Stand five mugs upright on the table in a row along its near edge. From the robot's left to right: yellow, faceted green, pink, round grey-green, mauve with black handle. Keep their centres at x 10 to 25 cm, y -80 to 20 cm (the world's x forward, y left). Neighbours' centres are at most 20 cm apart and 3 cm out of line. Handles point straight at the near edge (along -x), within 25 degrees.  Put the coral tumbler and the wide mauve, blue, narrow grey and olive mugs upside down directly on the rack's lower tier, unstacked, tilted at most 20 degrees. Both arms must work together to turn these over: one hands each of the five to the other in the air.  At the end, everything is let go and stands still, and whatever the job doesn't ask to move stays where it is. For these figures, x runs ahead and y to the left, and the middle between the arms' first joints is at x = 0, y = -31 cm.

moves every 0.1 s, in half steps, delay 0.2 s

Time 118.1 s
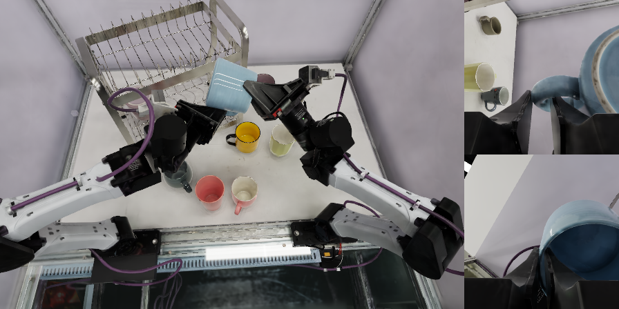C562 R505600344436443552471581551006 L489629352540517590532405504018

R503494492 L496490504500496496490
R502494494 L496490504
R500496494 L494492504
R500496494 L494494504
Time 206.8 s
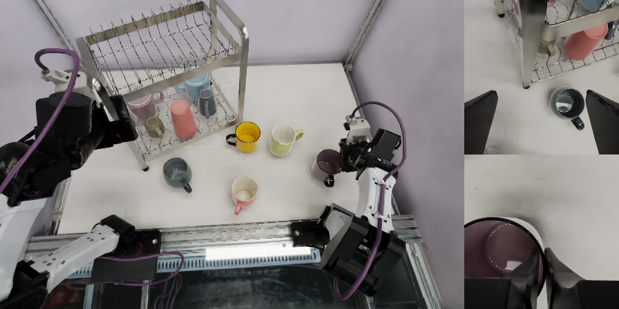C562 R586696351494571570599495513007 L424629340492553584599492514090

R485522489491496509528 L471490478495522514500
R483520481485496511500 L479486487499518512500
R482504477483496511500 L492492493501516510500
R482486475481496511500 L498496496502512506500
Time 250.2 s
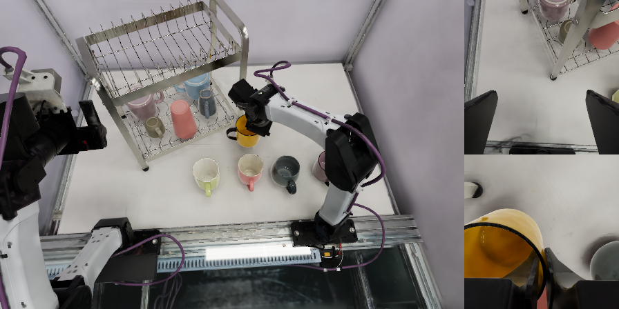C562 R520689373525584548590498457007 L412625334490555583599502511090

R500506500
R502506502
R502506502
R502506502
R500506500
R492494495500496500495
R485480491500492502495
R461448479503484508495
R438416468505474512495
R410384444507460521495
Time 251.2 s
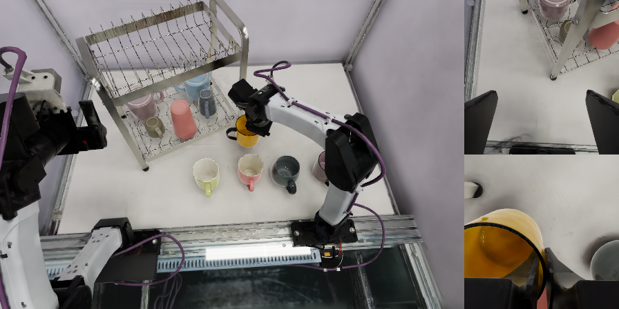C562 R520688373525584548590498457007 L412625334490555583599502511090

R395362425506452526495
R389366398500440526495
R386382380494432524495
R383422366487420515495
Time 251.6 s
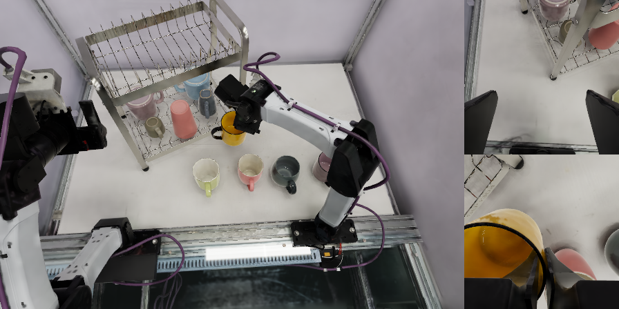C562 R506674367509583554596507473006 L412625334490555583599502511090

R377452357481410507495
R365488368484400501495
R350516383486394497495
R341564421495392492495
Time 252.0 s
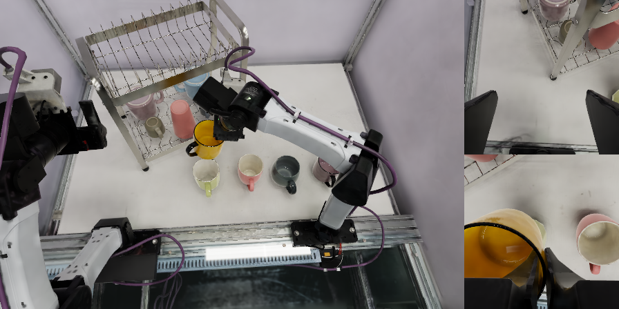C562 R487660348482584551598515510006 L412625334490555583599502511090

R335592451503392492495
R344604497514400497495
R349600532522408504495
R372586555525424510495
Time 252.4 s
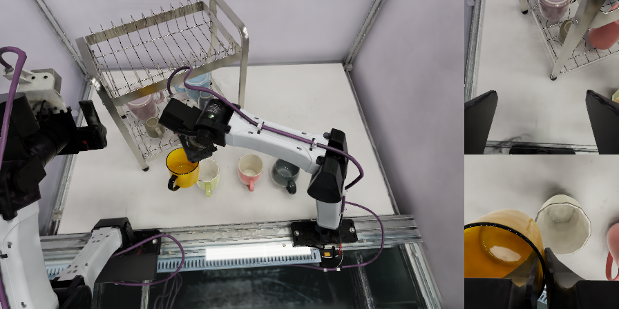C562 R468671335469589534584508554006 L412625334490555583599502511090

R397584567528438508495
R426564559521458511495
R447544548515470513495
R462528525507482513495
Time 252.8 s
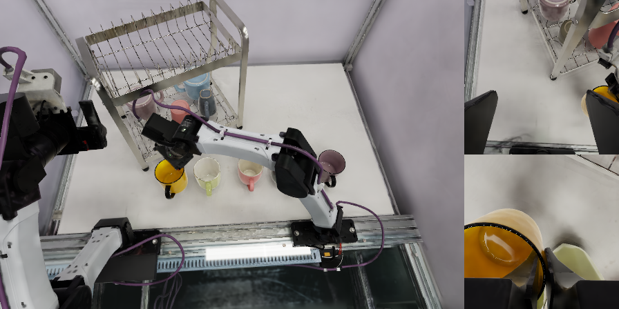C562 R453689341463588530561499579006 L412625334490555583599502511090

R475526508501486510495
R484528497498490506495
R490528493496490504495
R490522493496492504495
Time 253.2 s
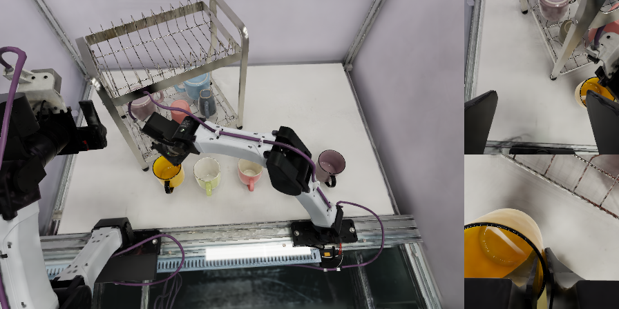C562 R450692346459585533557496582006 L412625334490555583599502511090

R488518495496492506495
R486516495496492506495
R486516495496492506495
R484518495496492506495
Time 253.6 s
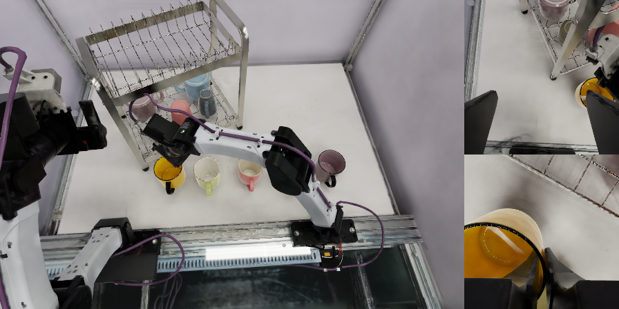C562 R450693346459585532556496583006 L412625334490555583599502511090

R484520499498494506495
R488526499498494506495
R492528501
R494528500
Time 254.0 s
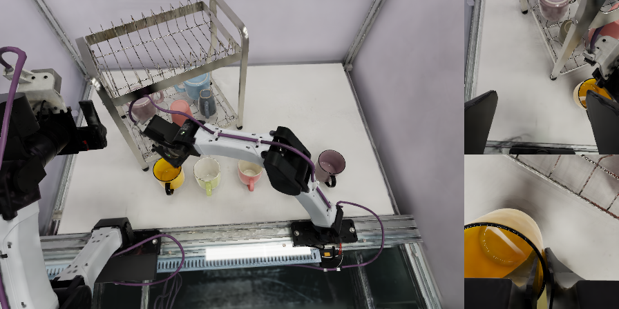C562 R449695346457585531555497584006 L412625334490555583599502511090

R494524502498498502495
R496516502
R498514500
R502510498498498500533
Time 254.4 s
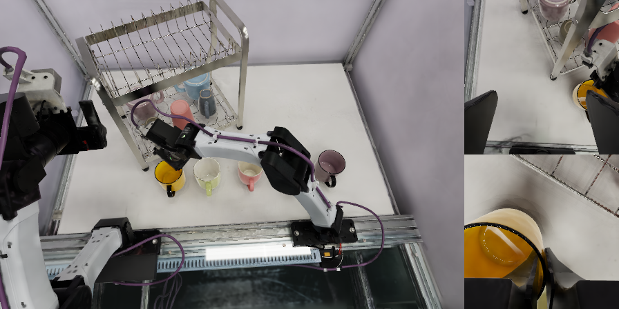C562 R449699345457585531554497584006 L412625334490555583599502511090

R502506498498498500533
R502496498498498498528
R510492497496500496500
R514474495496500494500
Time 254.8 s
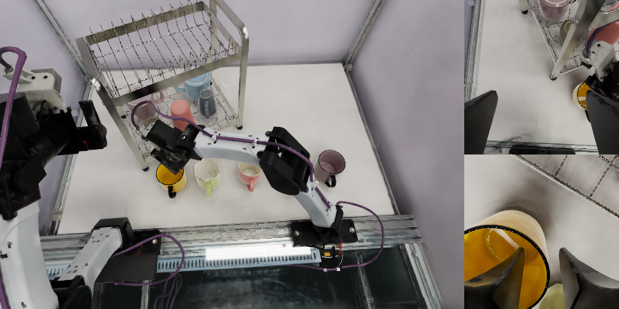C562 R449700345456585530554498584037 L412625334490555583599502511090

R516454495497500492500
R519430489496498496500
R523414482496496498500
R545406465498494500500
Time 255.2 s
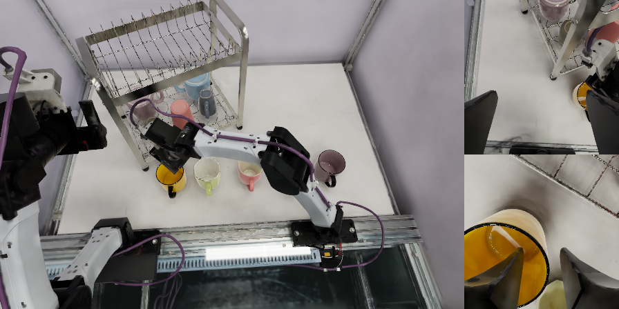C562 R448697345456585530554498584038 L412625334490555583599502511090

R560386450500492506500
R591368436503494512500
R621374424505496510500
R643386428505498508500
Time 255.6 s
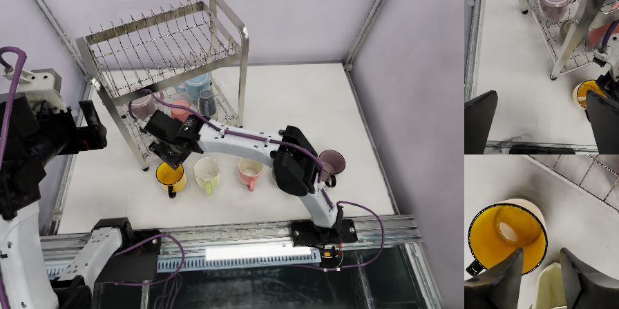C562 R452686343454584530553499585038 L412625334490555583599502511090

R650394442508502507500
R650398474506508502500
R649400496506510500500
R643402522504512498500
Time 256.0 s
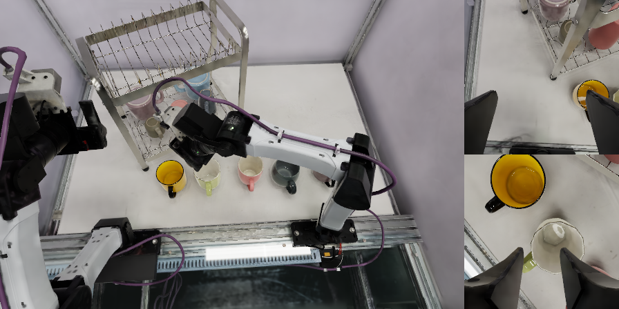C562 R471664333445577532552501586038 L412625334490555583599502511090

R642406536502510494500
R620414532502502494500
R597422523502496496500
R568450507500494496500
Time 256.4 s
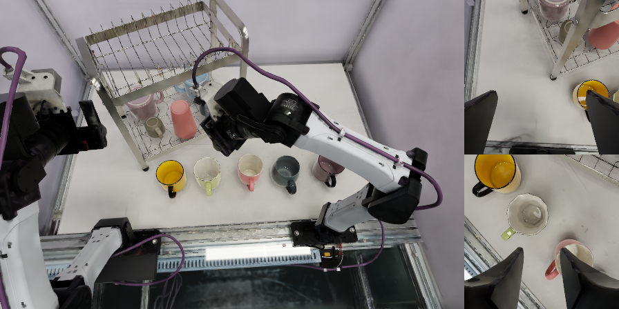C562 R490646339444572541559501581038 L412625334490555583599502511090

R546472499500494496500
R527492492498494494500
R517498489496494494500
R513498489498496496500
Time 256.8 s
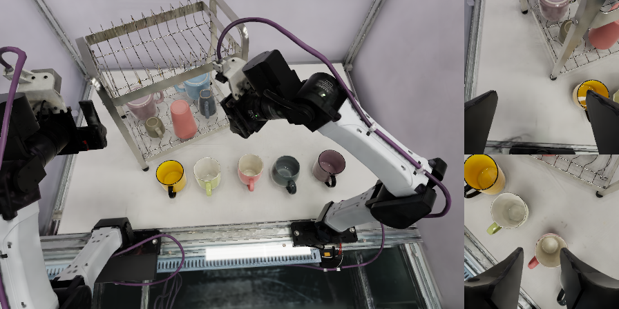C562 R499636343443569544561499580038 L412625334490555583599502511090

R511496491
R511498491
R511498491
R509498493
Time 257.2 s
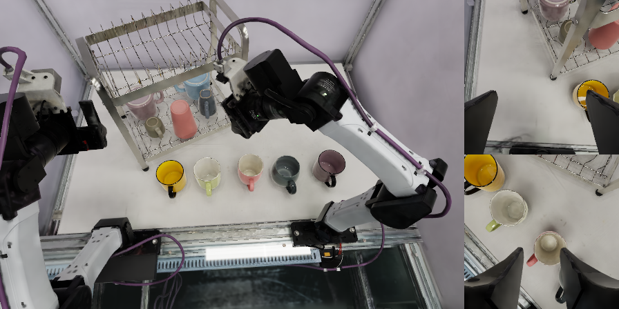C562 R500636343443570543560499580038 L412625334490555583599502511090

R507496492
R504494496
R504496498
R500496500
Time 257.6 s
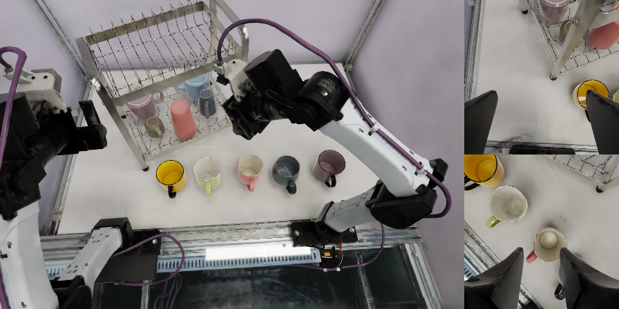C562 R501637342444571542559499581038 L412625334490555583599502511090

R500500500
hold
hold
hold
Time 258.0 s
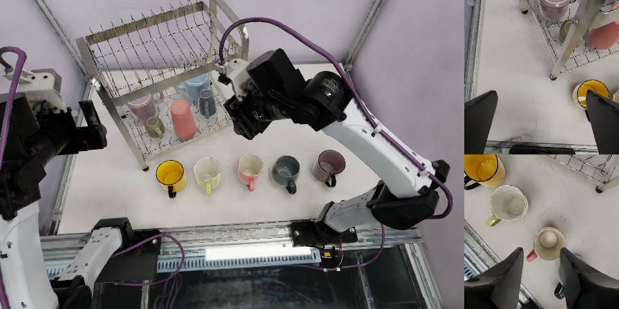C562 R501636342444571542559499581038 L412625334490555583599502511090

hold
hold
hold
hold
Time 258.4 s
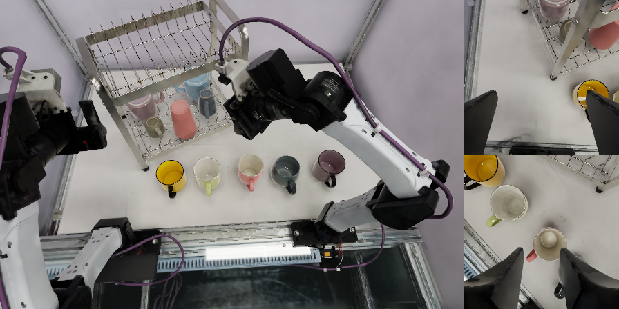C562 R501636342444571542559499581038 L412625334490555583599502511090

hold
hold
hold
hold
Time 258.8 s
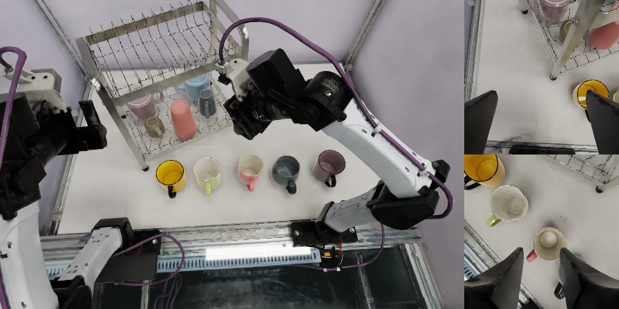C562 R501636342444571542559499581038 L412625334490555583599502511090

hold
hold
hold
hold
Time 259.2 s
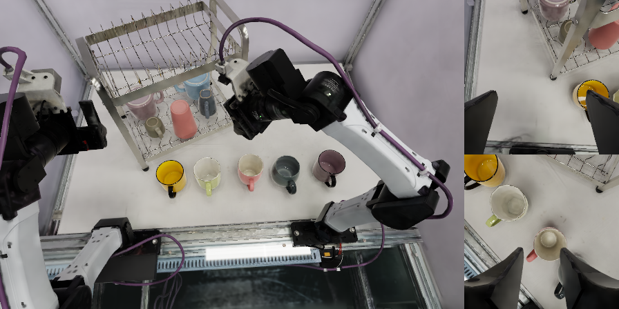C562 R501636342444571542559499581038 L412625334490555583599502511090

done
